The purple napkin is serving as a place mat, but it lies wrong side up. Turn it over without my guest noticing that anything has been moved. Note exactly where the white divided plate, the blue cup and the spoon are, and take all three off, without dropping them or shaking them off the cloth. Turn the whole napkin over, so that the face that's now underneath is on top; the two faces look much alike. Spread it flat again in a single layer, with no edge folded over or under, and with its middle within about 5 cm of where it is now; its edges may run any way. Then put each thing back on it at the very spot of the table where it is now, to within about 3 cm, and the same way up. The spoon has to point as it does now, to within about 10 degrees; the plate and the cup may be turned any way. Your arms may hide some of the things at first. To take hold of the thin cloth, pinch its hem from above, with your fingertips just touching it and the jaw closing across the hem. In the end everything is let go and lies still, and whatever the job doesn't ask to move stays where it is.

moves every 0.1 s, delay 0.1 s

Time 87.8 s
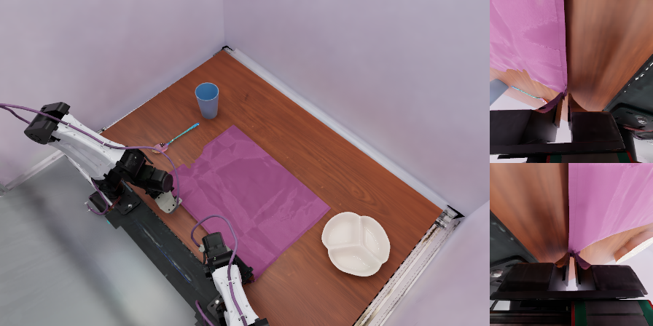C559 R505793324528593524569463563008 L429793407527593525431537438009

hold
hold
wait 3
R500500501500500500524
R500500501500500500525
R500500501500500500522
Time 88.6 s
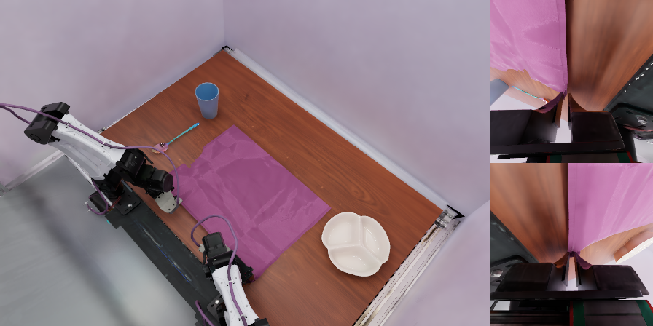C559 R505793324528593524569463563019 L429793407527593525431537438009

hold
hold
hold
hold
R500500502497500503500
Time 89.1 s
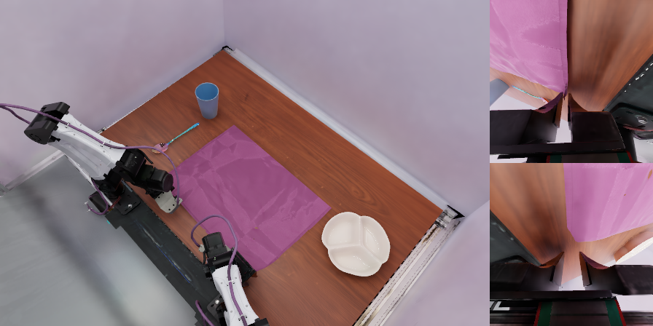C559 R505793324528593524569463563031 L429793407527593525431537438009

R501499502494500507500
R500499502489500513500
R499496505486498517500
R496495506485496520500
R494496503483494521500
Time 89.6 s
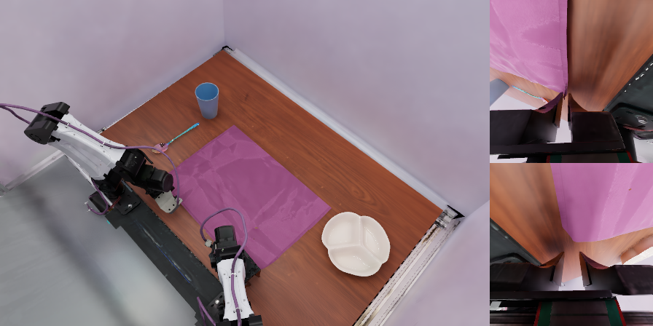C559 R507793324521597514575475561031 L429793407527593525431537438009

R493498500485493519500
R492497498488493517500
R492500497492493513500
R493502496495494509500
R494503497497496506500
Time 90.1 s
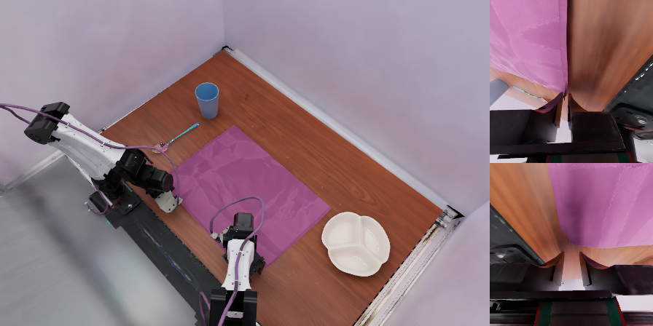C559 R507794326504600500576496565031 L430793407527593525431537438009

R495502497498497505500
R496501497498498504500
R496501496498498503491
R496501496498499503491
R496501496498499503493
